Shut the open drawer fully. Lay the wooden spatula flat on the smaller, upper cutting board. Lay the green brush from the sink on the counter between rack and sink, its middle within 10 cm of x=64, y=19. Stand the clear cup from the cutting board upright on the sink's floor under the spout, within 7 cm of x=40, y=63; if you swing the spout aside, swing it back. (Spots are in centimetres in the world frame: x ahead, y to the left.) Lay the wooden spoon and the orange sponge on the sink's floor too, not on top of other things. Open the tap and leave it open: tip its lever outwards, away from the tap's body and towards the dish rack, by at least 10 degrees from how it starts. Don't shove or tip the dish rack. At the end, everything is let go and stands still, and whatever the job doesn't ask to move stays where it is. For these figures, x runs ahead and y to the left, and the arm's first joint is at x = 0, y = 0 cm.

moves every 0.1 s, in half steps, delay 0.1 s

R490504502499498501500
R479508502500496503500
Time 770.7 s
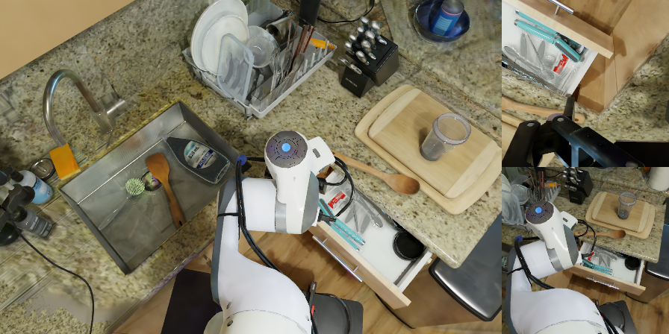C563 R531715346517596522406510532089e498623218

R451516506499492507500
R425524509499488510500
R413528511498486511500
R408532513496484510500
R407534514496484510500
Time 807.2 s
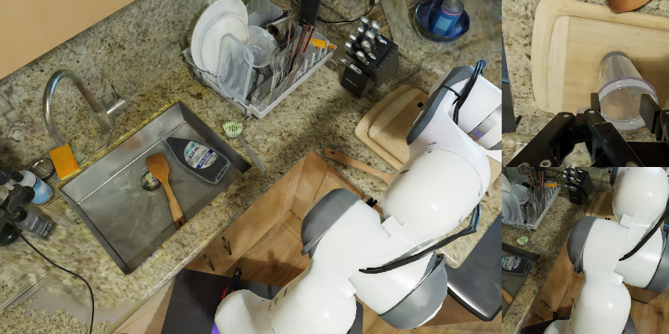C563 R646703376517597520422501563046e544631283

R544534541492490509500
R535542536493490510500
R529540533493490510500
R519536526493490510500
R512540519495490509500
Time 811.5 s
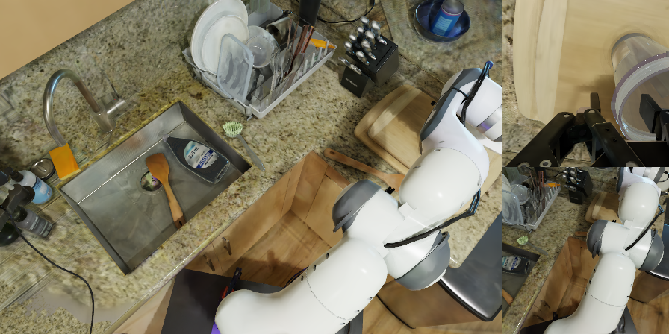C563 R659727389510598516419499559046e563658298

R502510504
R502506504
R502504504
R502504504
R502504504
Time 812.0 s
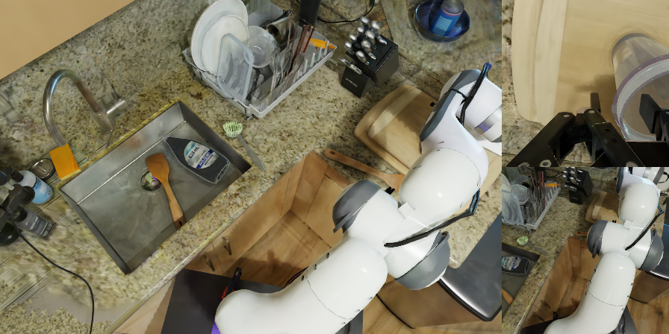C563 R660728390510598516419499559046e563659299

R499504501
hold
R496498499
R494494497
R494492497
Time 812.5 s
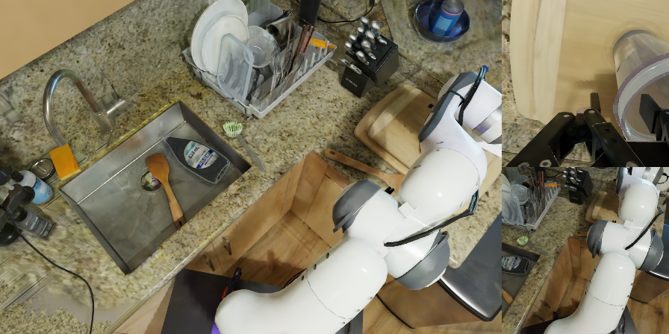C563 R660729391512598517419499559046e563659299

R496492496
R498496496
R498498496
hold
hold
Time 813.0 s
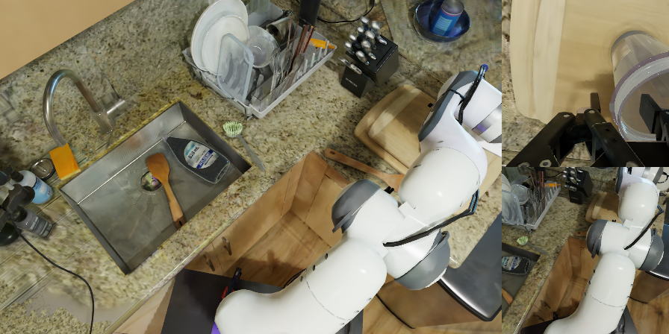C563 R659728390512598517419499559046e562658298

hold
hold
hold
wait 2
R501500501500500500460
R501500501500500500460
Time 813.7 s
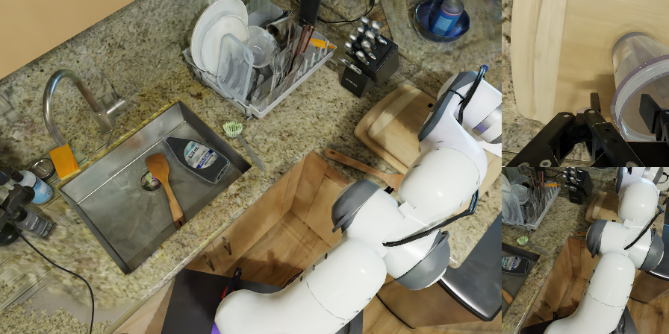C563 R659728390512598517419500559044e562657298

R501500501500500500460
R501500501500500500468
R501500501500500500477
R501500501500500500487
R501500501500500500493
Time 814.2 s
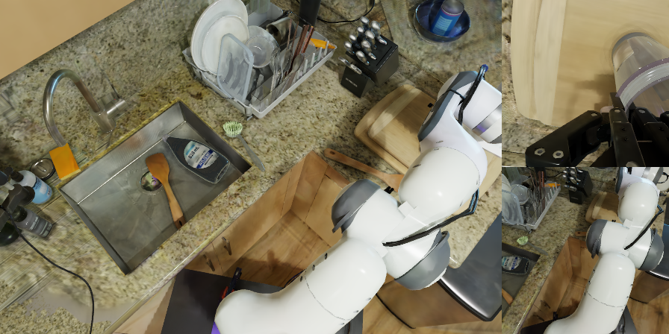C563 R659728390512598517419500559007e562657298

R501500501500500500493
R501500501500500500494
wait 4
R497490500
R493480502
R469466501
R445452500
R418450497
R398456489
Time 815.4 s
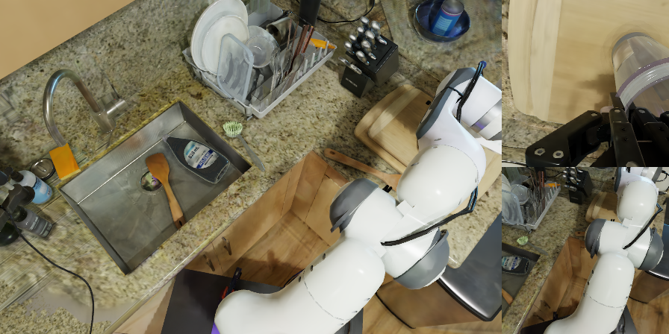C563 R657725392512598517418500558007e560655298

R389464483
R385476479
R385484477
R383488475
R383490475499502499494
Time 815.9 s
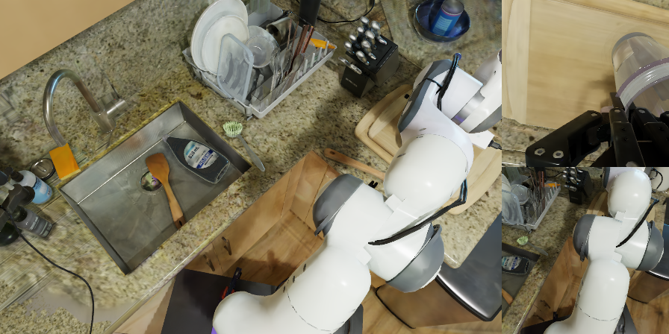C563 R640720393511598517418499558007e550642295

R382492477
R385492477
R386492478
R389492478
R390492479500500494494
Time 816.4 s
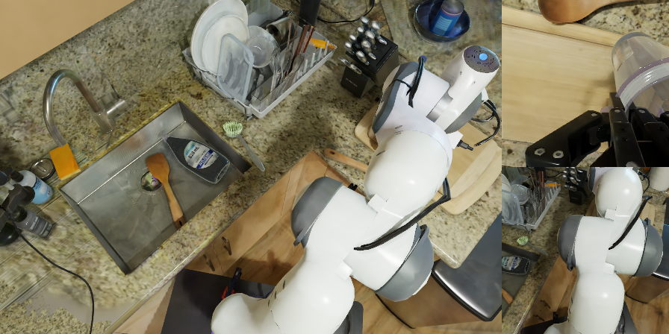C563 R620719393509598517418498557007e540632289

R390494479500500494494
R390494479500500494494
R393494479500502494494
R393494479500502494493
R395494480501502493494
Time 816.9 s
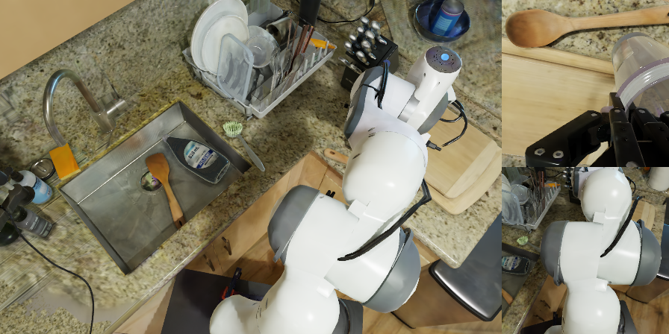C563 R601720392509598517418498557007e532626284

R396494482501502493494
R396494482500500492494
R396494482500500492493
R408494484501500493493
R408494484501500493493
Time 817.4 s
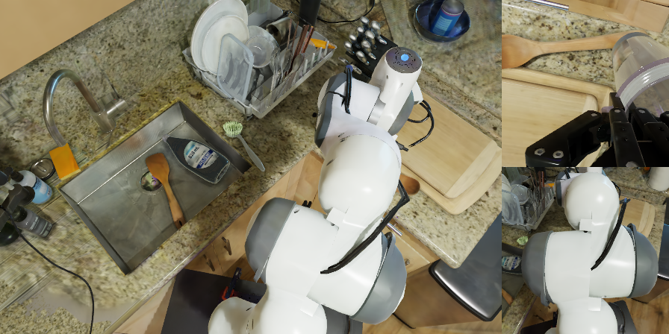C563 R582720392509598516417498556007e524622279

R408494484501500493494
R406494486501500493494
R402494484501498493494
R401494486501496493494
R402494484504496493494
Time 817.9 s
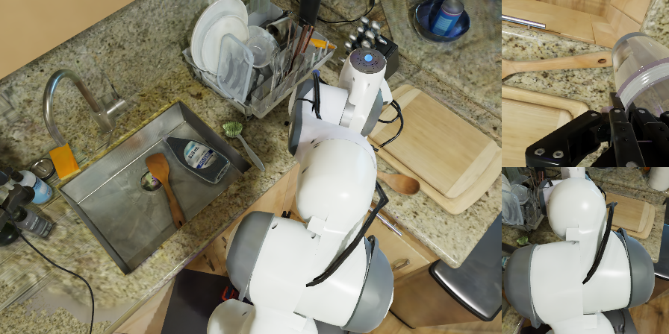C563 R564721392509598516417499555007e518619275

R405494484504494493494
R405496484504494493494
R406496483503494491494
R403498483504492493494
R403498483504490493493
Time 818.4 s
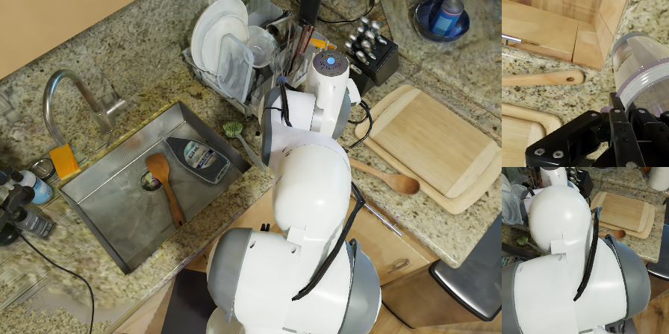C563 R546721391508598516414499551007e513618271

R406498483504488493494
R406500483503488494494
R406500483503486494494
R406500483504484496494
R406502483504484496494
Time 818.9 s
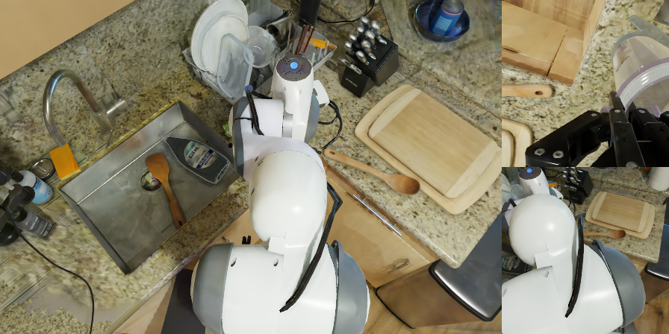C563 R527723390507598517410499543007e509617268

R405502482506482497494
R403504483506482497494
R403504483506480497494
R403506483506478497494
R403506483504478498494
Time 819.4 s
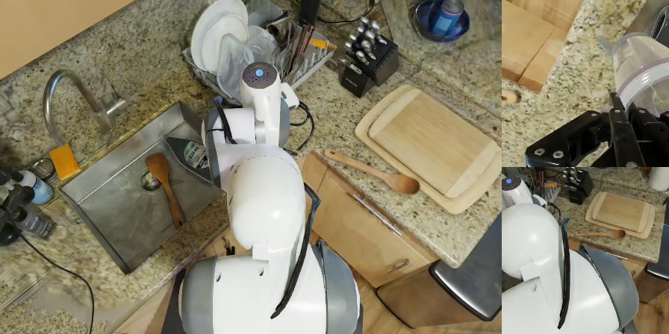C563 R509725388506598518405500531007e506617266

R403508483504476498494
R405508484504474498494
R406510486506472500494
R406514489504474501494
R406518489503474500494
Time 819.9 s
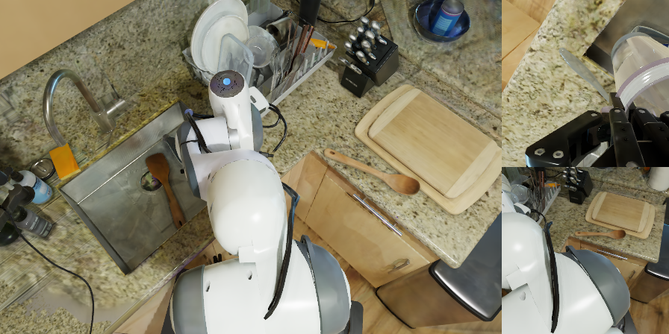C563 R491728386503598519401500517007e503617266

R405520493503474500494
R405526496503476500494
R405530499503478500494
R407530500503482500494
R407530503504484498494
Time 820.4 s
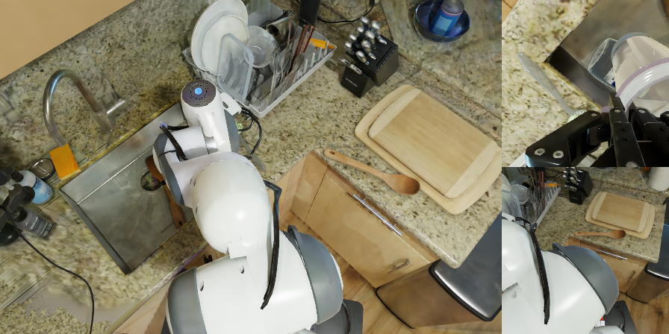C563 R473732383499598519400498503007e502617268

R405530504504488498494
R403528504504492498494
R401528506503494500494
R398528506
R398526509503496500494
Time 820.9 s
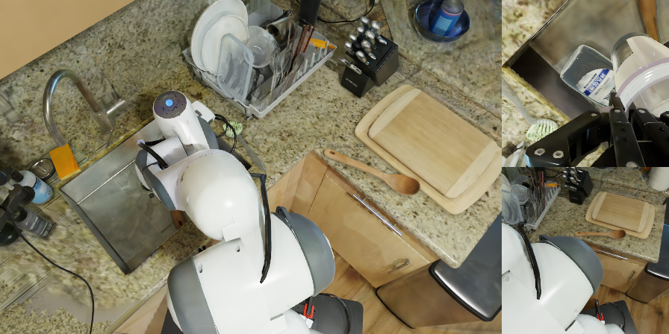C563 R457739381499598519400499496007e501619274

R397526507
R394528507
R395528506504498501494
R394528505
R394528505
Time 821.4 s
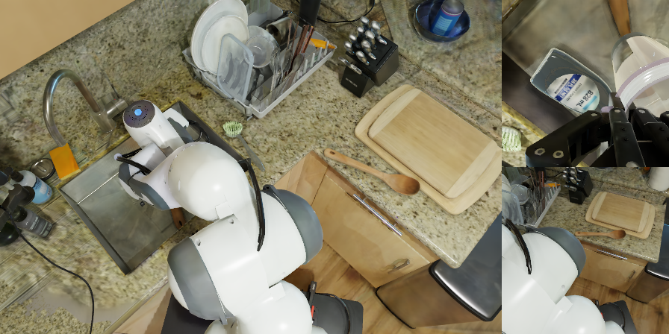C563 R440745379499598519400500494007e499622283

R394528505
R397528504
R400528504e459536549
R403530504e456538547
R401530503
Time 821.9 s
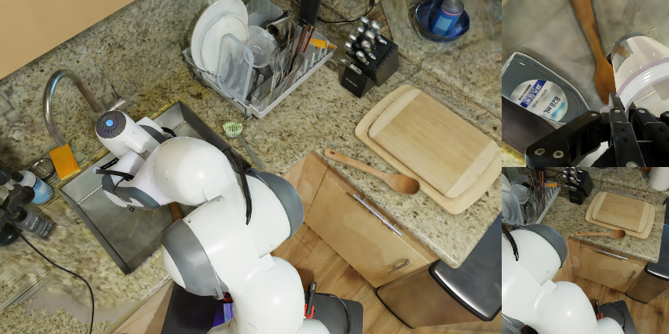C563 R422751377497598519400499493007e494627292

R401530503503500497494
R403530504
R403534504
R404538506
R405540504
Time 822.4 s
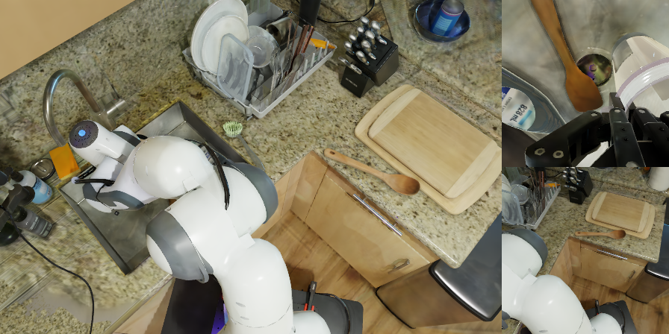C563 R405757375497598519400499493007e486634298

R415544505
R427542508
R441538510
R461524512
R474522514
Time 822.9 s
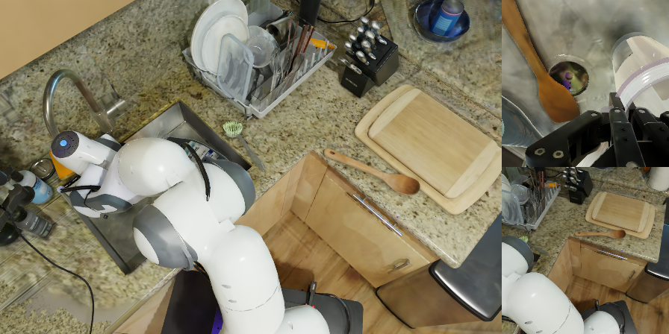C563 R392766374498598518400499493007e478642304

R482518513506502497494
R485518510506502497494
R485516508
R485512508
R485510508
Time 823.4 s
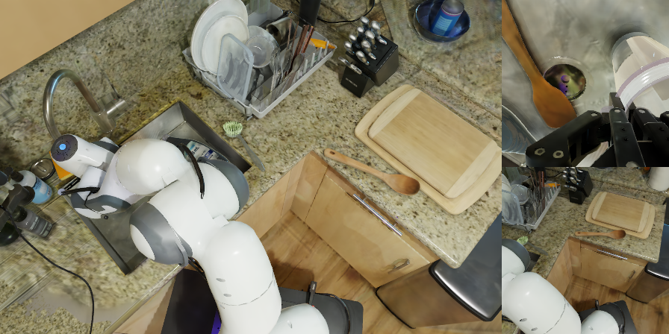C563 R391771374499598518400500493007e476646306

R487510507
R487510507
R486510506
R485504508
R483500506506500503494
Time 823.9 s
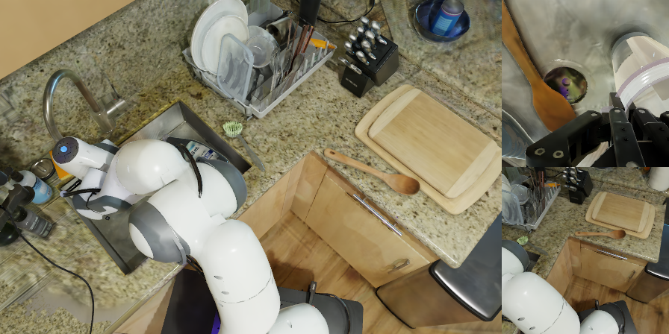C563 R391774374500598518400501493007e475648307

R482496508506500503494
R483494506506500503494
R485494508506500503494
R485494508506500503494
R486496506
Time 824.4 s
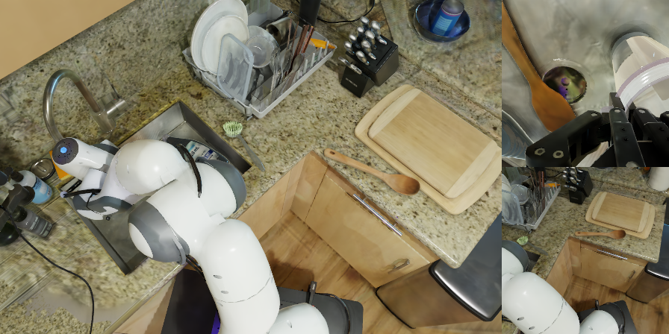C563 R390774375500598519400501493007e474648307

R492498503
R496498502
hold
hold
hold
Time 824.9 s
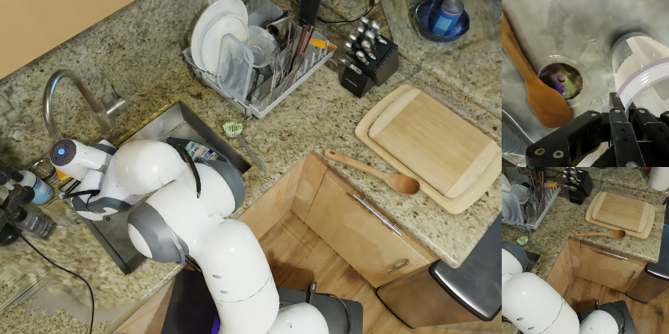C563 R389774375499598521400500493007e474649307

R500500500500500500534
R500500500500500500534
R500500500500500500531
R503502497500500500522
R503504497500500500513
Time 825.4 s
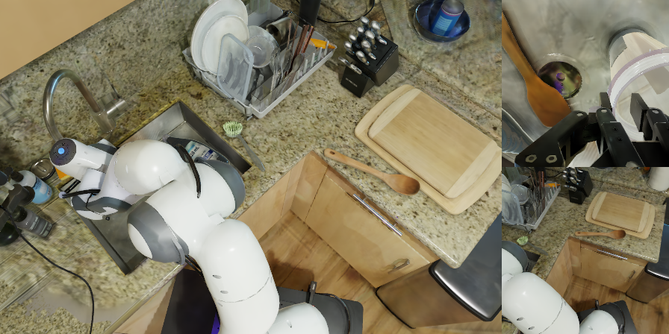C563 R389774376499598521400500493032e474649307

R503504497
R503504497
R503504497
R503502497
R503502497
